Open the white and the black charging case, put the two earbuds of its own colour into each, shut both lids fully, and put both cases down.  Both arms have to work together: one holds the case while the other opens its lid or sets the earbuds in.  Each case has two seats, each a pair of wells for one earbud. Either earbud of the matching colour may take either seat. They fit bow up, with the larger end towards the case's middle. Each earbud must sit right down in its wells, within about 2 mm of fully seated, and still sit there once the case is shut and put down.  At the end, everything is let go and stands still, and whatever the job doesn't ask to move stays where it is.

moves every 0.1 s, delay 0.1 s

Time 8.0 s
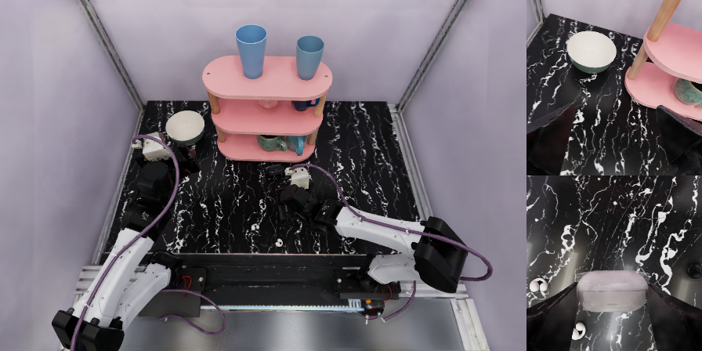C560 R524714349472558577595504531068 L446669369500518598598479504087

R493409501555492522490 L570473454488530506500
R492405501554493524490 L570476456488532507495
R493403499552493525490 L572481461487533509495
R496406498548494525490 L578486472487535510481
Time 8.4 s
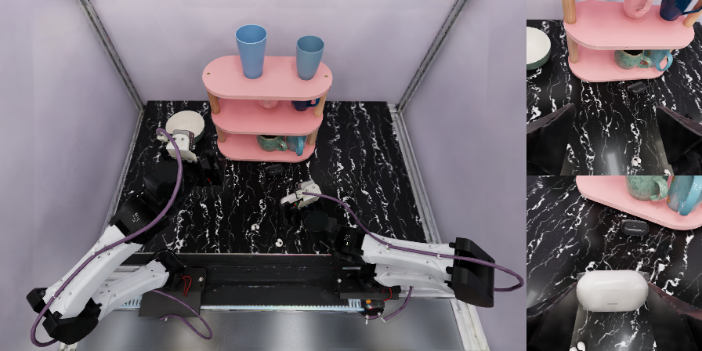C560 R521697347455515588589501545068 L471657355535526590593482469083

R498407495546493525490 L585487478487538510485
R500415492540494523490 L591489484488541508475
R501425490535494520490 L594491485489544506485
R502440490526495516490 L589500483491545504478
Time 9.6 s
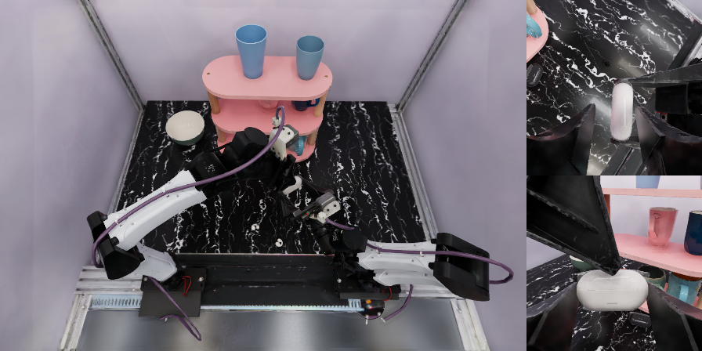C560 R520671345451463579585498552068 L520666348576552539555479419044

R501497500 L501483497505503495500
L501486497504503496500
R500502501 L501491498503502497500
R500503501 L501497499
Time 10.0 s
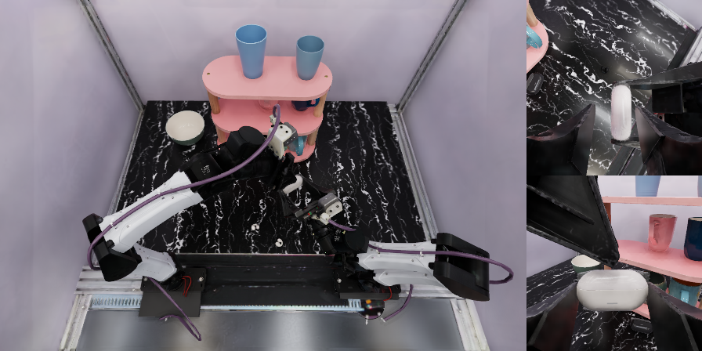C560 R520669344451460578585498553068 L521661347580546539552480417044

R500503501 L501502500
R499503500 L501504500
R499503500 L500504500
R499502500 L500503500
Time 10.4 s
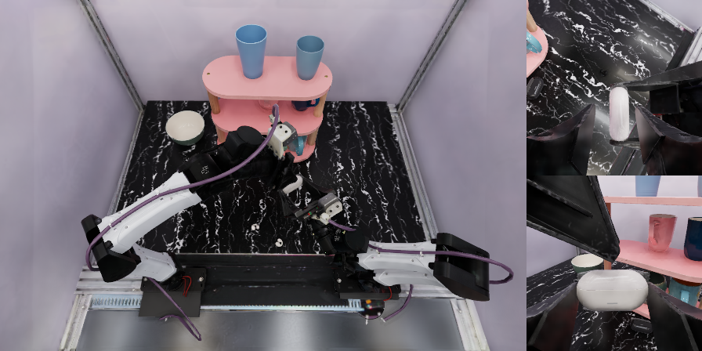C560 R520669344451460578585498553068 L521661347580546538551480417044

R500502501 L500503500
R500502501
R500502501
R500502501
R500502501
R500502501
R500502501
R500502501
R500502501
R499502500
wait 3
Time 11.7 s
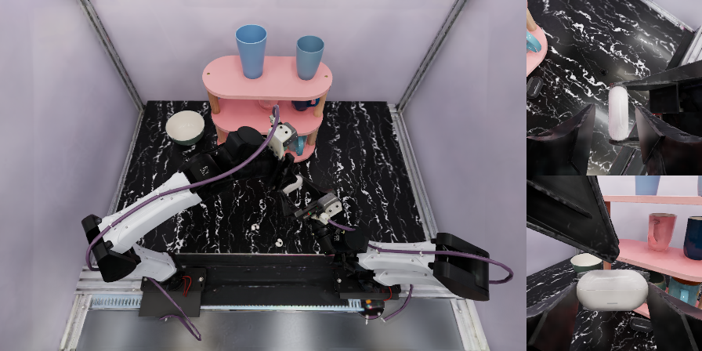C560 R520670345451461578585498552068 L521661347580546538551480417044

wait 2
L501505499
L502509498
L502511498
L502504500
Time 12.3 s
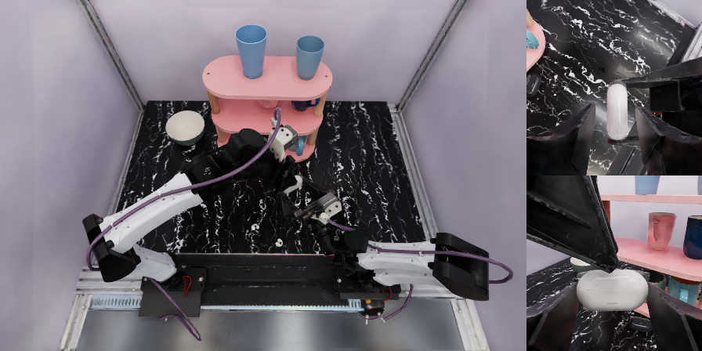C560 R520670345451461578585498552068 L521664346580548537551480416044

L502499501
L502497501502499497500
L502499500502499497500
L502499499502499497500
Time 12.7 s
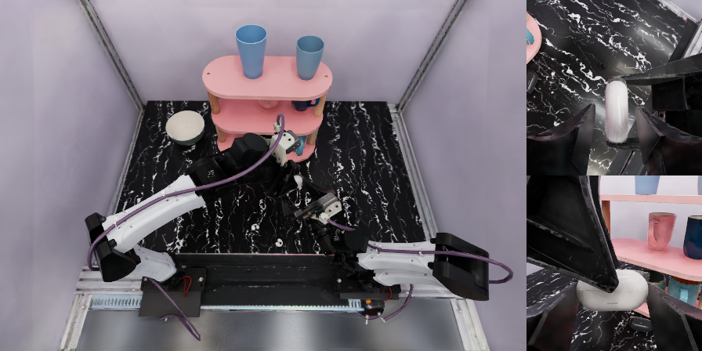C560 R520670345451461578585498552068 L522668345579549536551480416044

L501496500502499497500
L500491500502499496500
L499488501502499496500
L499488502502499496500
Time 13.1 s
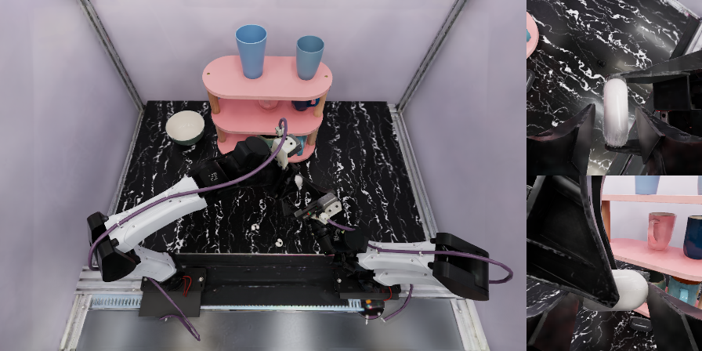C560 R520670345451461578585498552068 L522670345579550535550480416044

L498489501502499496500
L498489501502499496500
L499490501502499497500
L500492501
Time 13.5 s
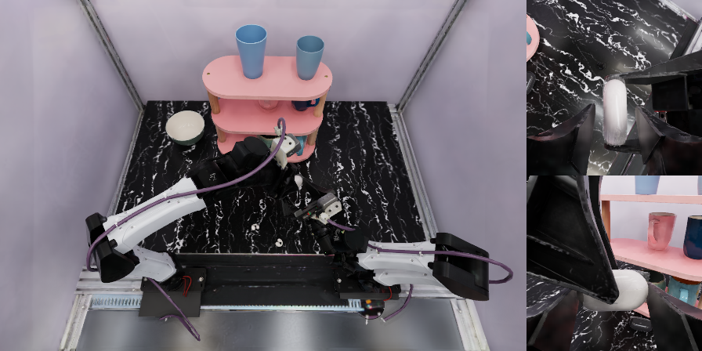C560 R520670345451461578585498552068 L522669344580548536550480416044

L501497501
hold
hold
hold
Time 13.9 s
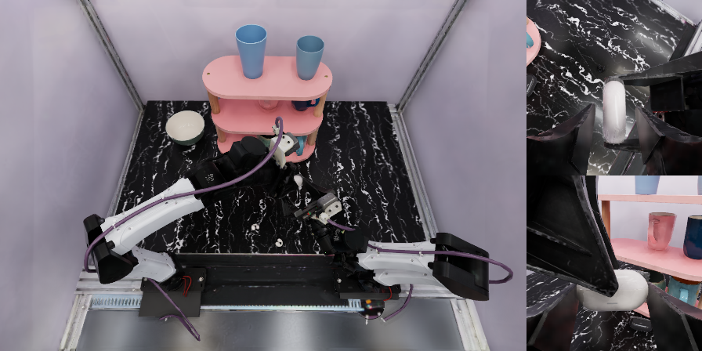C560 R520670345451461578585498552068 L522667345580547537550480416044

hold
L500499501500500500474
L500499501500500500473
L501499500500500500480
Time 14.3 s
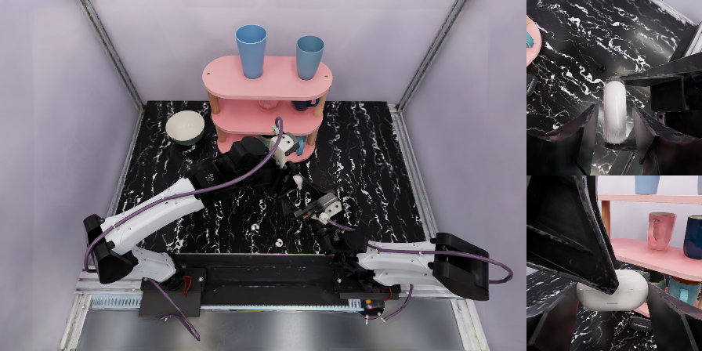C560 R520670345451461578585498552068 L522667345580547537550480416023

L501499499500500500495
L501499500500500500495
L500499501500500500495
L499499502493500496505
L499498503487500492500
L499498503478501486500
L499499504472501483500
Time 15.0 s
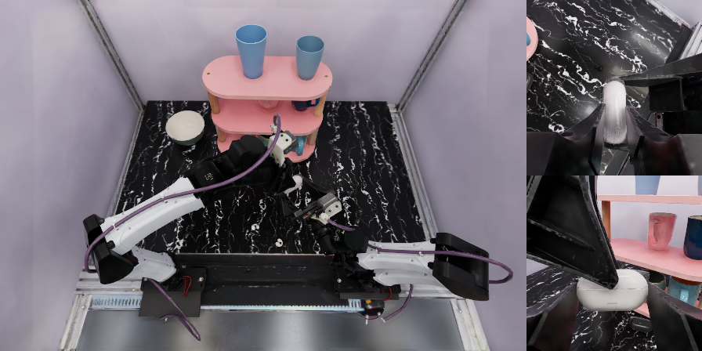C560 R520670344451461578585498552068 L522667345582546534550471418023

L499501504469501480500
R501502501 L499502504468502479500
R500502501 L498503505467501479500
L498502504467501479500
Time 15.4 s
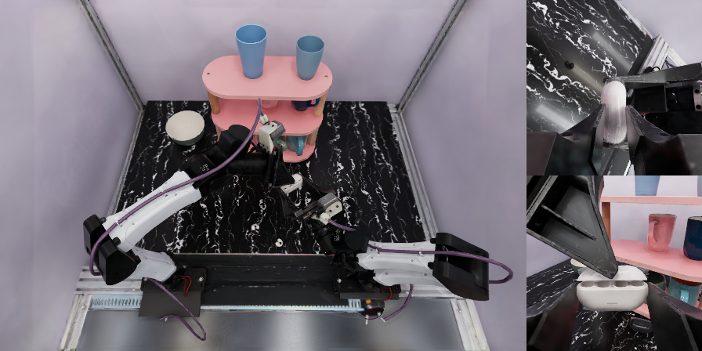C560 R520670344451461578585498552068 L521667346590538521541440432023

L499503504466501479500
L499503504466502479500
L499503504467502479500
L499503504469502480500
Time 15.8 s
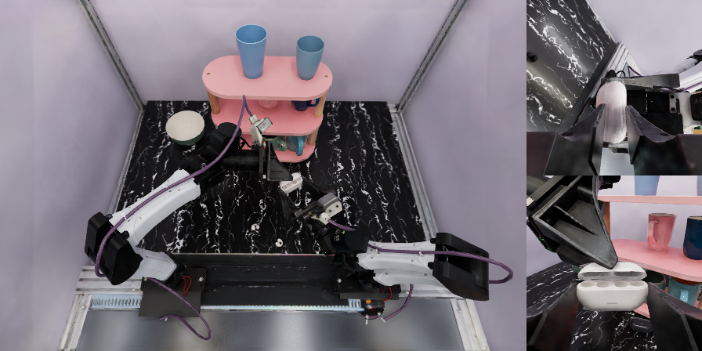C560 R520670345452461578585499552068 L520667348595527513530418452023

L499503503472502482500
L499503503474502483500
R498499499 L499502502475502485500
R498499498 L498502502477501485500
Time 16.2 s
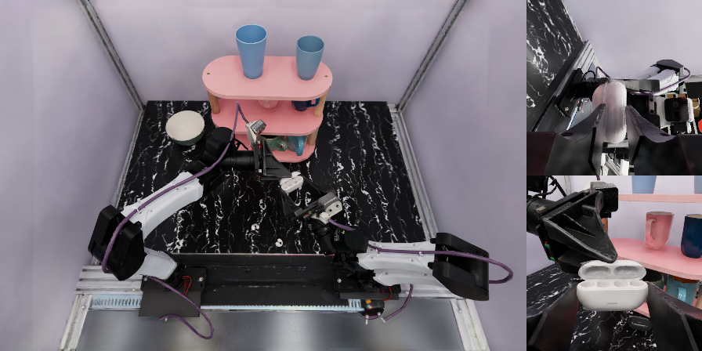C560 R521670345453461579586499551068 L520668349599514507515404476023

R498499498 L498502501478501486500
R497500498 L498502500479501486500
R498500499 L498503500479501487500
R497500498 L498503500480501487500
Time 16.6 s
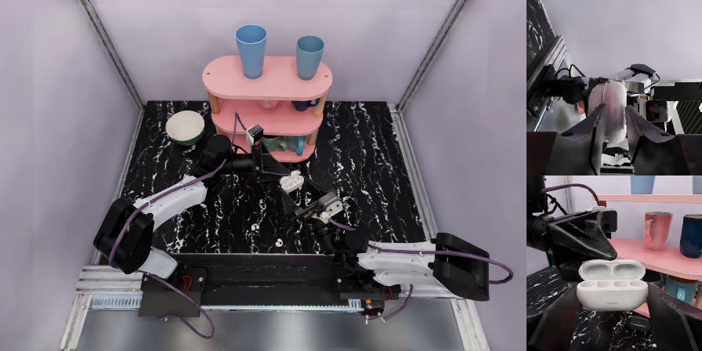C560 R521670345453461580586499550068 L520669350600501506501400499023

R497500498 L498502499485501490500
R497500498 L498501498491502494500
R497500498 L498501497495501497500
R497501498 L498501497498501498500
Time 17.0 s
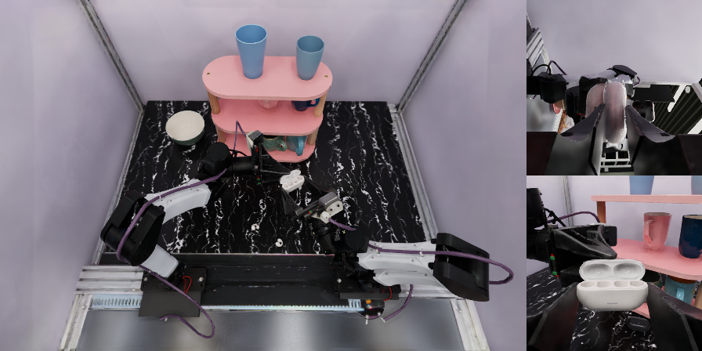C560 R522670345453461579586499550068 L520669351600495505494401511023

R497502499 L498502498
R497503499 L498503498
R497503499 L498503499
R498503500 L499504499
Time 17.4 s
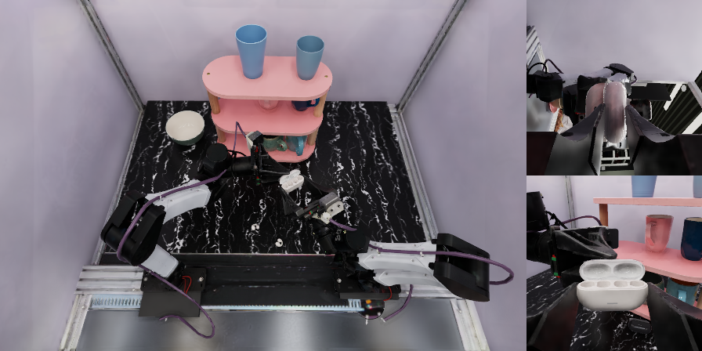C560 R521669345452460578586499552068 L520669350600493505493401512023

R499504500 L500504500
R499504501 L500504500
R499503501 L500503500
R500503501 L500503500
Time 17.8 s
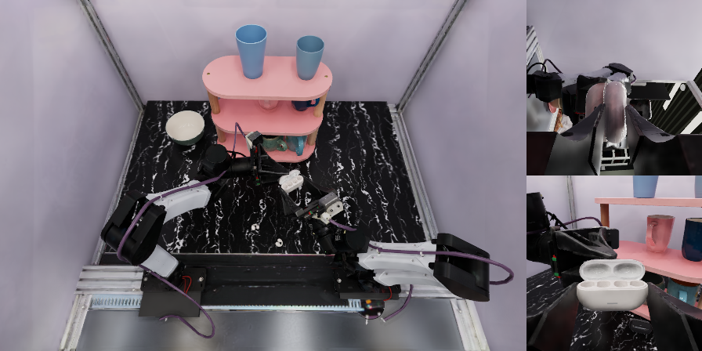C560 R521669345452460578586499552068 L519669350600493505492401511023

R500502500 L500503500
L500503500
R500503501 L500503500
R500502501 L500503500
L500503500
L500503500
L500502500
L501502500
hold
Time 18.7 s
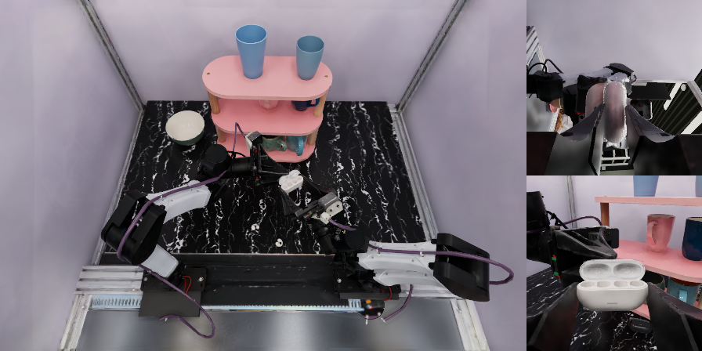C560 R521670345452461578586498552068 L519669350600493505492401511023

L501501500499500501521
L501501500499500501521
L500500500499500500518
R506492500500501505490
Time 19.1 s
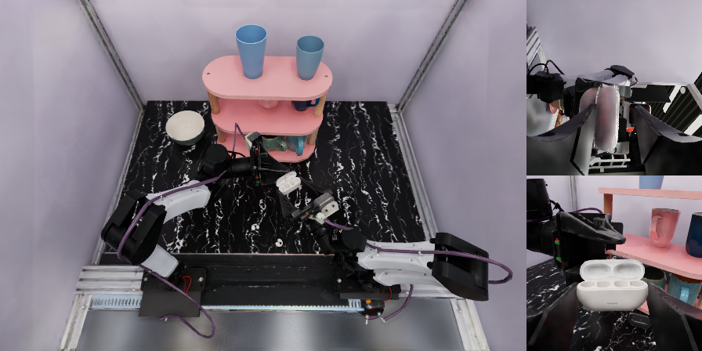C560 R519673345448464578584494553068 L519670351600494506494401513043

R507489500501502506490 L500497499
R507489500501502506490 L500497498
R507489500501502506490 L500497499
R507490500501502506490 L494499508500500498500
R507490500501502505490 L489501516498500497500
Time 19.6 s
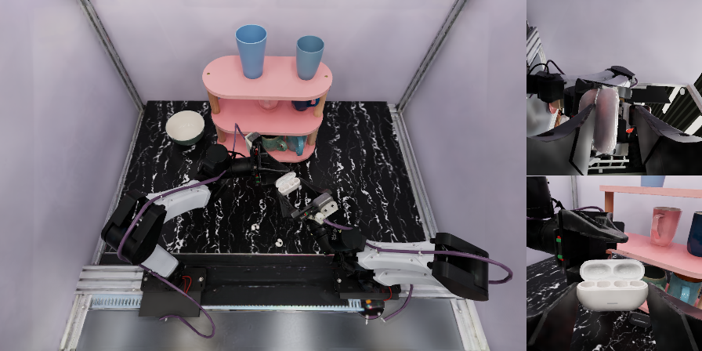C560 R519672345449464578584495553068 L519670351600494506493401513043

R506491501501502505490 L483506524497500499500
R504494501500501504490 L476509532496498500500
R502497501 L475521517490492509500
L478533500485488517500
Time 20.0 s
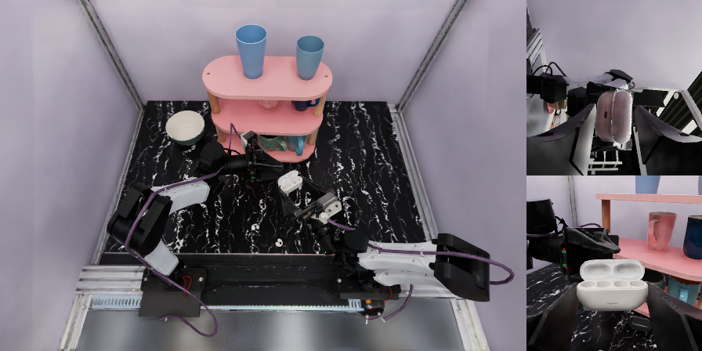C560 R520670345451461578585498552068 L514675359599496510494402520043

L480545485481486528500
L479554481480485535500
R505508504497500497490 L479564483481486544500
R511515508493499495490 L478577481480489551500
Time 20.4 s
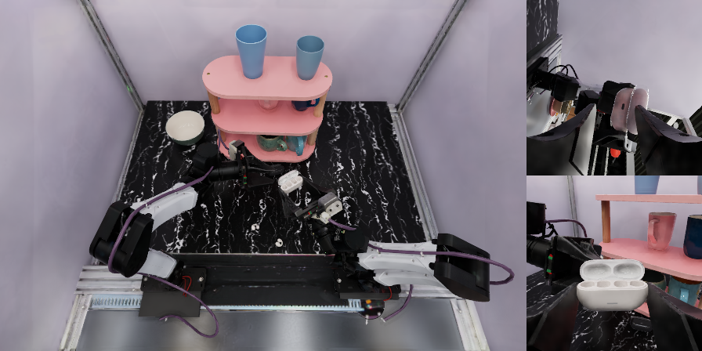C560 R521670345451461578585499552068 L508684355595522521513407535043

R518528513488498491490 L476580479481494557500
R522543517483496487490 L471576476483499560500
R515552516481494484490 L467573474485505562505
R507559513480492482490 L463575471485509563505
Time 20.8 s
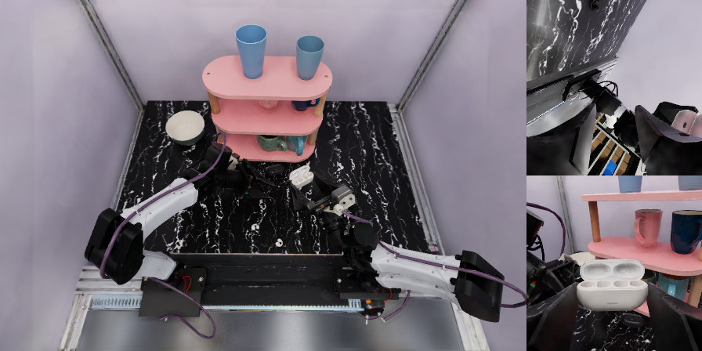C560 R531670350455466582587504549068 L506701351573566517552430548044

R496552506483491484490 L460572469485515562505
R491542501487492487490 L457565468486518561500
R491530497491493491490 L458559472488519553500
R493520498494495494490 L459556474489519547500
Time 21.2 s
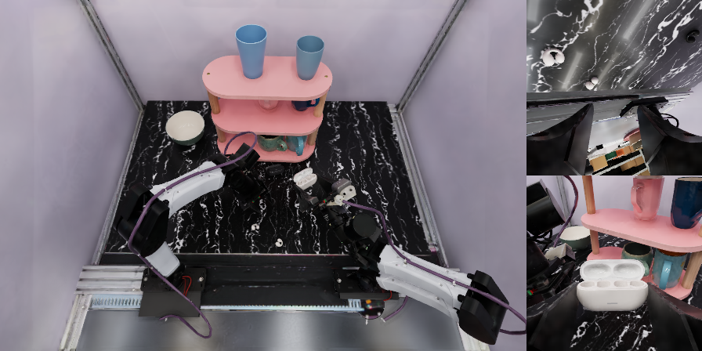C560 R532679351448479583585502553068 L502719346536593501583468546048

R496515499496497495490 L463549480492514533500
R497513500497498496490 L471541487495509521500
R499510500498499497490 L478522493498505512500
R500506500 L484511494499504508500
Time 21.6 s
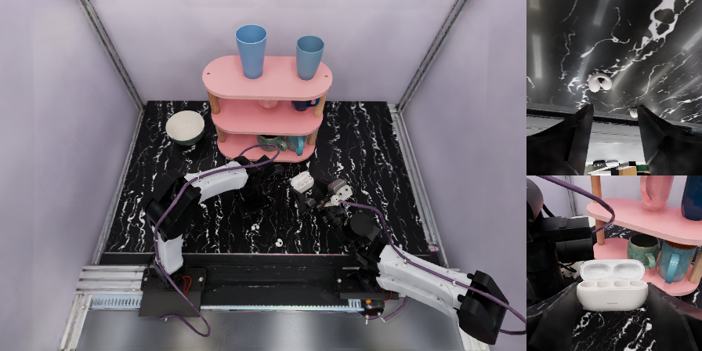C560 R530682351445484582583501556068 L496735340507599491593497536048

R501504501 L487505496500503506500
L488504496499503505500
L488504496499502505500
L488503495498502505500
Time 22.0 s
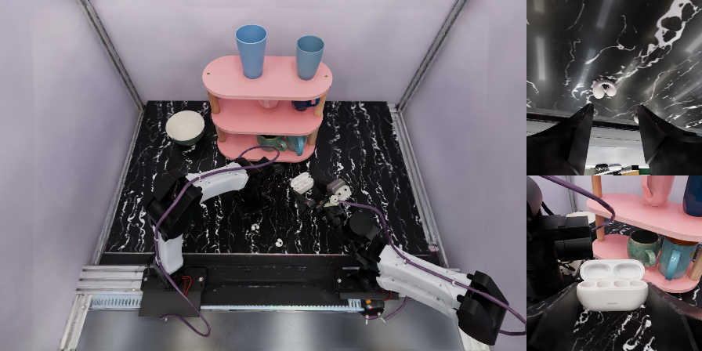C560 R530683351444485582583500556068 L495735341506599492594497535048

L489503494498502505500
R500498500 L491502495498501504500
R500498500 L492502495498501504500
R500498500 L494501495498500503500
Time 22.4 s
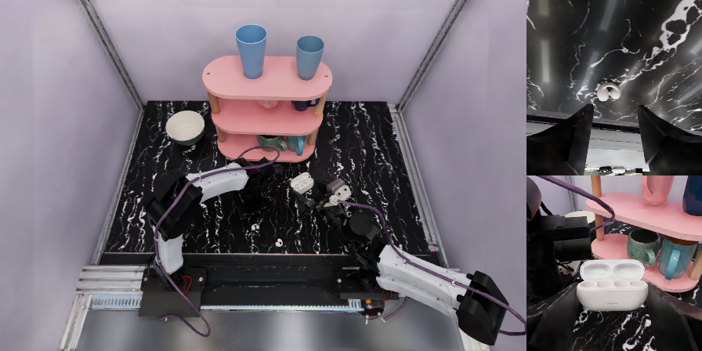C560 R530684351444486582583500556068 L494736341504600492594499533048

R500498500 L497500497
R500498500 L499499498
R500498500
R500498500
